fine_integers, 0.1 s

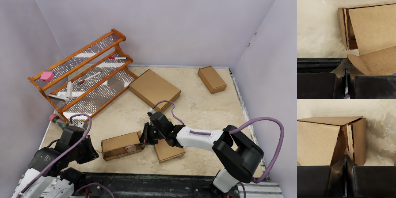R 202 46 51, 20 70 -68, 14 -71 -69, 0. L 117 232 107, 45 -21 -87, 21 -92 33, 0. Camera -89 -3 856, 56 1 -83, 3 -100 0
20195,4644,5058,-23418,-638,-3074,0,11707,23194,10725,27582,4133,6154,0

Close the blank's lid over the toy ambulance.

20297,4847,5235,-23337,-616,-3088,0,11611,22981,10723,27446,4019,6067,0
